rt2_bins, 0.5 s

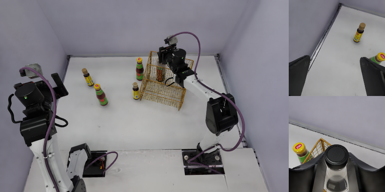R 516 -103 276, 93 36 -10, 36 -93 1, 30. L 222 392 377, 90 35 -27, 36 -93 0, 84. Camera -168 2 950, 51 -1 -86, -1 -100 0

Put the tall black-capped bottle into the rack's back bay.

0 127 128 116 128 128 127 253 128 128 128 128 128 128 2
